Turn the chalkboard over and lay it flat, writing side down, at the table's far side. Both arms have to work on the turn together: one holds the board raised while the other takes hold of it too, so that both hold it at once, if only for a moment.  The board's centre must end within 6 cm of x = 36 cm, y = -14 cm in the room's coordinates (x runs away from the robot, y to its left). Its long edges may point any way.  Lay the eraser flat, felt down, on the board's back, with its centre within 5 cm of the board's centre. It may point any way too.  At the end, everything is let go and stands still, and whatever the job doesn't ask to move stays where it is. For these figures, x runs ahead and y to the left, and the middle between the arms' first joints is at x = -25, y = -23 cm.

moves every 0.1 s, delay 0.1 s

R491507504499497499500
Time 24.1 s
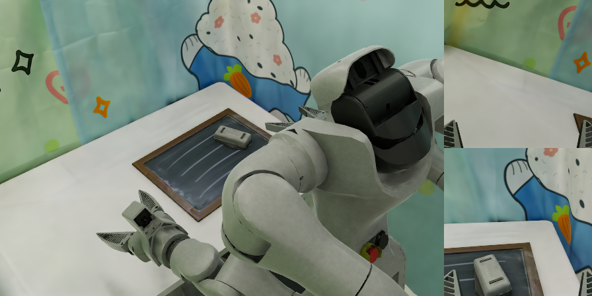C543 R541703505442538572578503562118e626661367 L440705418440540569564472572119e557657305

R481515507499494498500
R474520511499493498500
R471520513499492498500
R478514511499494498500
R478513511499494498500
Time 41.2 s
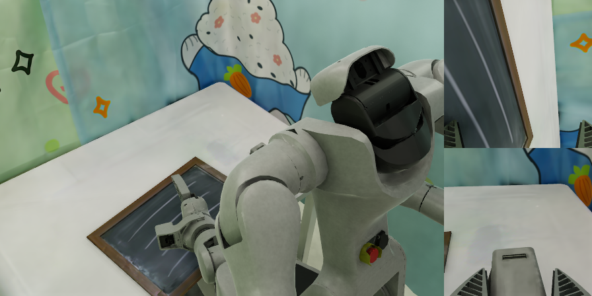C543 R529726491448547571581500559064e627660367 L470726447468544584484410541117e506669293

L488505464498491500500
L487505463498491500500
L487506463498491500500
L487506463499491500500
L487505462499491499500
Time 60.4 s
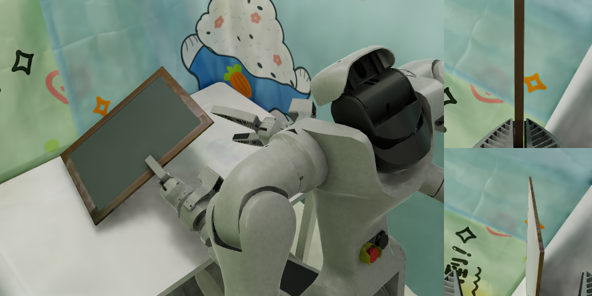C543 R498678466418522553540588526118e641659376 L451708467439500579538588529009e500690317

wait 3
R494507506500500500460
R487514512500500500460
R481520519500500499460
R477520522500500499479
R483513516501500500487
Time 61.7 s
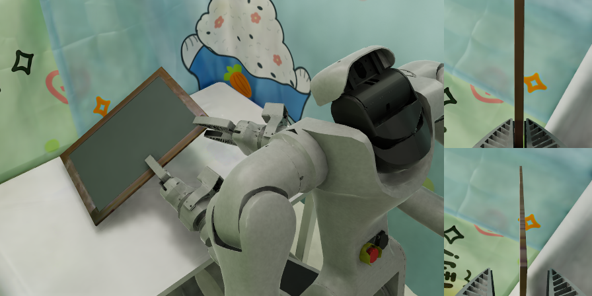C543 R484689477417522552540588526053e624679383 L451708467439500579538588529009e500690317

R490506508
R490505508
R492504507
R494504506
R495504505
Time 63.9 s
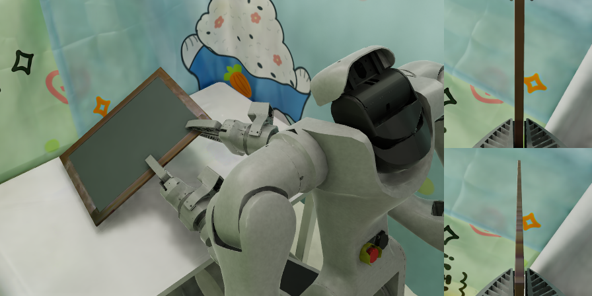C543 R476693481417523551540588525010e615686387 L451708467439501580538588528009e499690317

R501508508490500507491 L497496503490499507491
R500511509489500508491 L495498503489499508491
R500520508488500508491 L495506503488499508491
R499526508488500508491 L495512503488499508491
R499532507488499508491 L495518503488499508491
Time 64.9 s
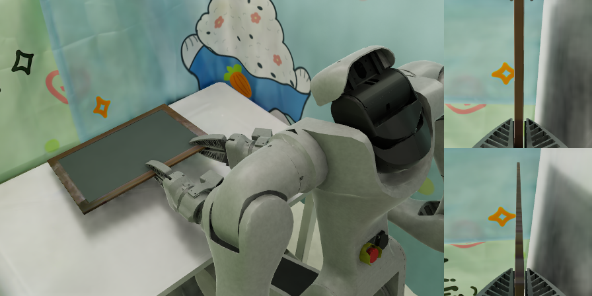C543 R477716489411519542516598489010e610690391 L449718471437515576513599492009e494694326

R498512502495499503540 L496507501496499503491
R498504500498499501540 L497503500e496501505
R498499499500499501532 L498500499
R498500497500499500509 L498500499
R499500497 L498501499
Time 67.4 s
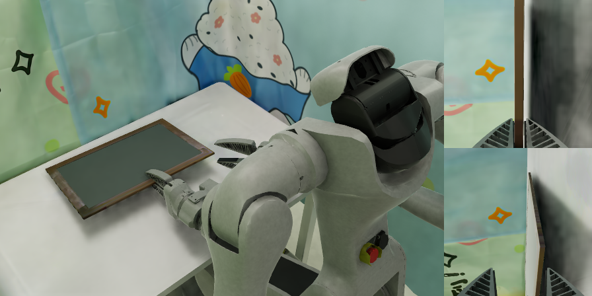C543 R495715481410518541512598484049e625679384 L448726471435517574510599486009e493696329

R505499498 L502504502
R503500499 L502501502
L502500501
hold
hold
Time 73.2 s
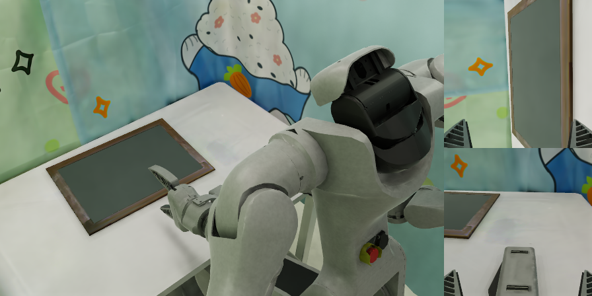C543 R538728479436537567572500569118e641647369 L458711445444537574519593468101e486678305

R485515517
R492509511
R494508509
R494509508499501499500
R493509508
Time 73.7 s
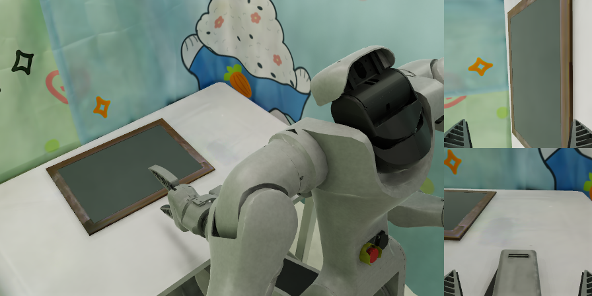C543 R533733485437537568573500568118e636658372 L458711445444537574519593468101e486678305

R495508507
R496507505
R497506504499501500500
R497506504
R498506504
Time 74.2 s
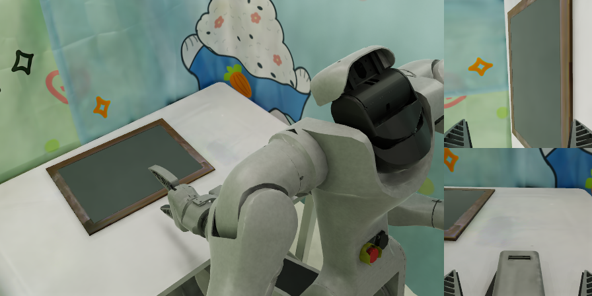C543 R530735488437537569574500567118e634662373 L458711445444537574519593468101e486678305

R498506504
R498506503
R499504501499501500460
R501503500499501500460
R502503500499501499460
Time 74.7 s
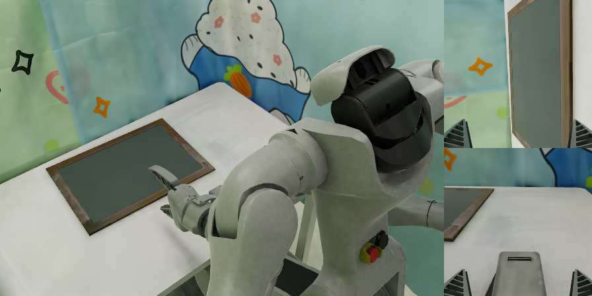C543 R529737490438537569574500567088e633665374 L458711445444537574519593468101e486678305

R502503500500501499460
R501502500500500500469
R501502500500500500471
R501502500499500500471
R501502500499500499471
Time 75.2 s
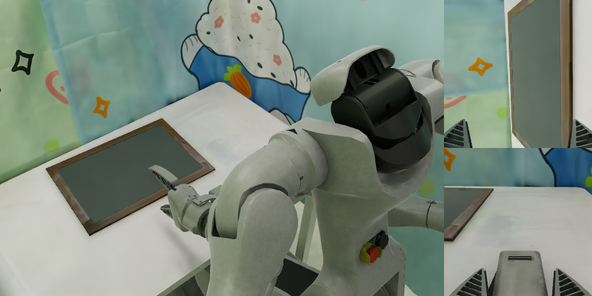C543 R529737489438537569575500567066e632665374 L458711445444537574519593468101e486678305

R502502500
R502502500
R502502500
R501502500
R501501500
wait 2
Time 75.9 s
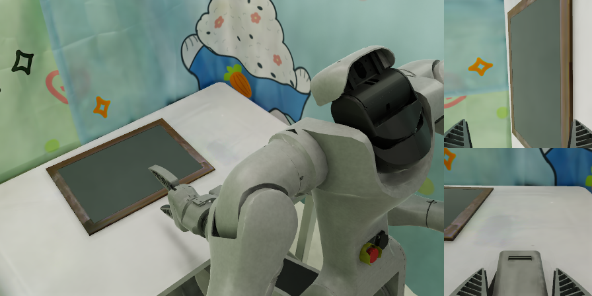C543 R528737490438538569574500567065e632664374 L458711445444537574519593468101e486678305

hold
R495486500
R488472500
R475470500501498501490
R468479500501496501490
R465482502501496501490
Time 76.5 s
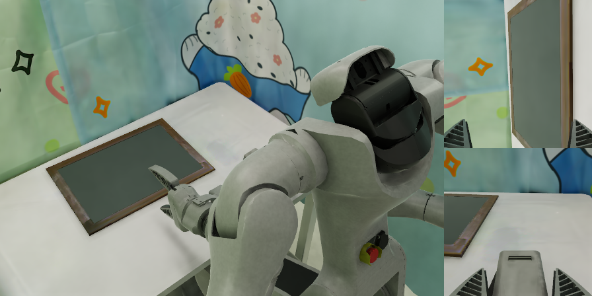C543 R523730489437538568573500568065e632665374 L458711445444537574519593468101e486678305

R462486502501495501490
R460491502501494501490
R459493503501493501490
R459494503501493501490
R459495502501493501490
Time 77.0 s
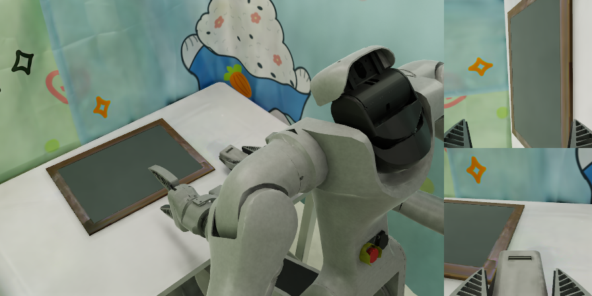C543 R505727490431538561566500575065e625675380 L458711445444537574519593468101e486678305

R459495502501494501490
R459494502501494500490
R459494503501493500490e480525526
R459493503501493501490e480523527
R458494502501493501490
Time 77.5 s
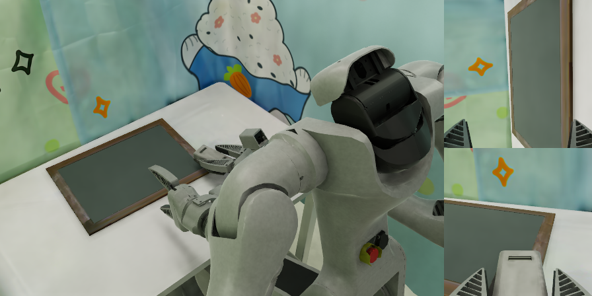C543 R487727490425539553558500582065e616687390 L458711445444537574519593468101e486678305

R458494501500493501490
R459494501500494502490
R458493501501494502490
R458494500501493501490
R458493501500493501490
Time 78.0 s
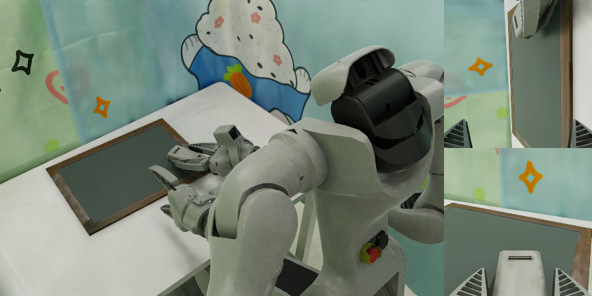C543 R468727490419539545548500588065e605695401 L458711445444537574519593468101e486678305

R458493501500493501490
R458493500500493501490
R458493500501493502490
R458494500501494502490
R458495500501494502490
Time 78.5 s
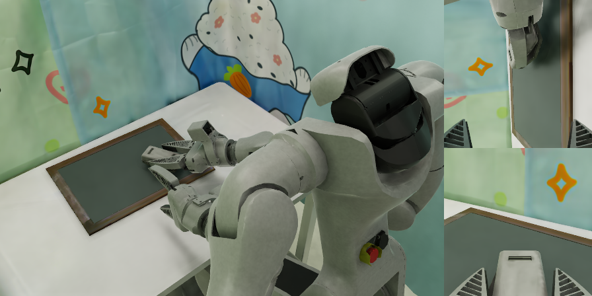C543 R449728491415539535538500592065e592700413 L458711445444537574519593468101e486678305

R460494500500494502490
R472493500501496502490
R480498499
R483505497
R485507498
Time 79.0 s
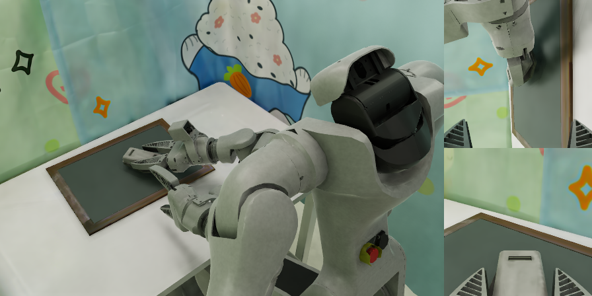C543 R437730491413539530533500595065e583700420 L458711445444537574519593468101e486678305

R487503498e494500507
R489501498e496500507
R491500499501499501490
R492499499
R492498498
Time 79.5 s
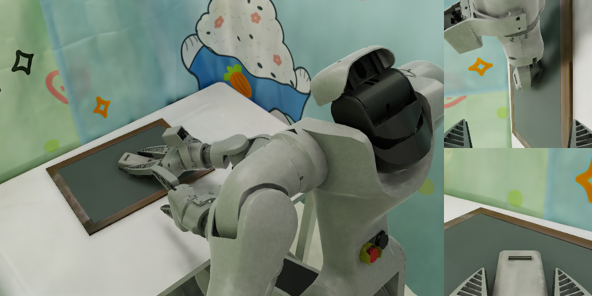C543 R433735491413539530532500595065e581700422 L458711445444537574519593468101e486678305

R491498497
R491499497
R492500497
R495500496
R497499496
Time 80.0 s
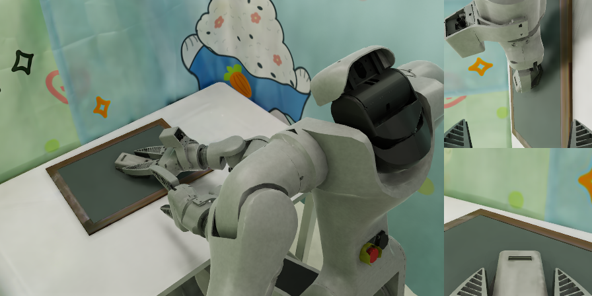C543 R431735492412538530532500595065e579700423 L458711445444537574519593468101e486678305

R498499496500499500540
R498499496500499500540
R498499496500499500537
R497498496500499500512
R498498498
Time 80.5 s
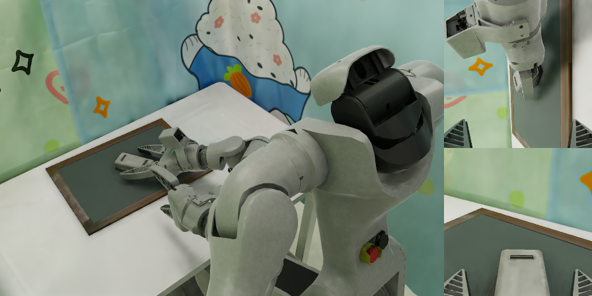C543 R430736491412538530532500595104e579700423 L458711445444537574519593468101e486678305

R499499499
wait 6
R505492498500500502500
R510485496
R518481494501500504500
R524479494502500505500
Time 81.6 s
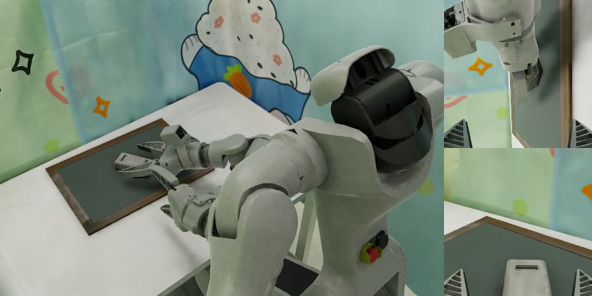C543 R432730489411535529531500595106e582700422 L458711445444537574519593468101e486678305

R522475497502501508500
R517472498503501509500
R511484500502501505500
R506497502
R504502504
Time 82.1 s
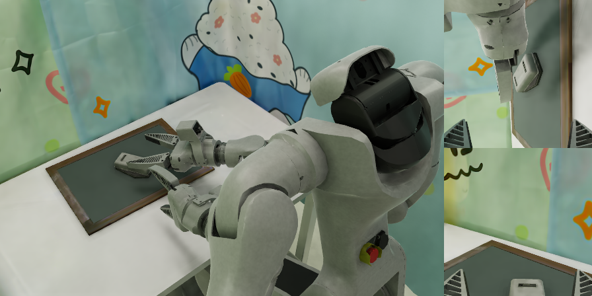C543 R438719486408524529530500595106e591701417 L458711445444537574519593468101e486678305

R503502505
R503502505
R503502504
R502502502
R502501502
hold
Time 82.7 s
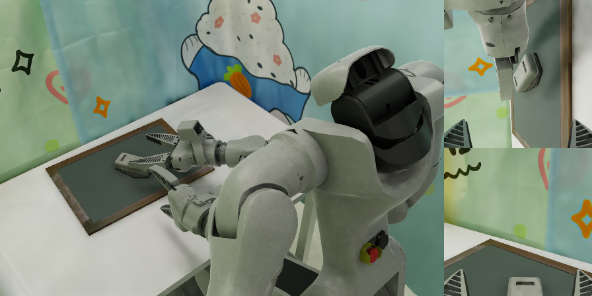C543 R439719487408524530531500595106e591701417 L458711445444537574519593468101e486678305

hold
hold
hold
hold
hold
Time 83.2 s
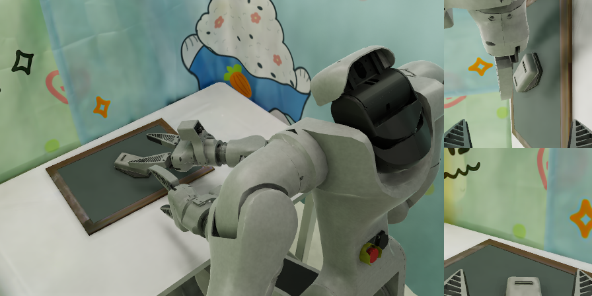C543 R439719487408524530531500595106e591701417 L458711445444537574519593468101e486678305

hold
hold
hold
hold
hold
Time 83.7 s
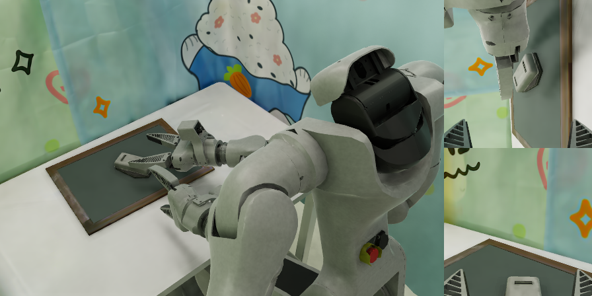C543 R439719487408524530531500595106e591701417 L458711445444537574519593468101e486678305

hold
hold
hold
hold
hold
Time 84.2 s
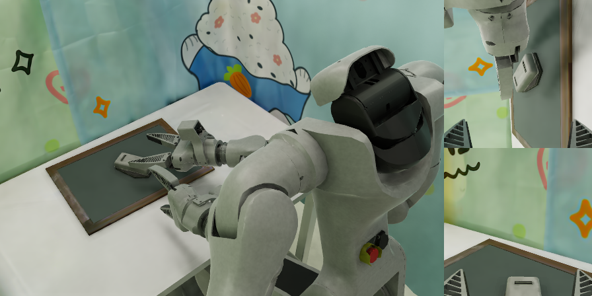C543 R439719487408524530531500595106e591701417 L458711445444537574519593468101e486678305

done
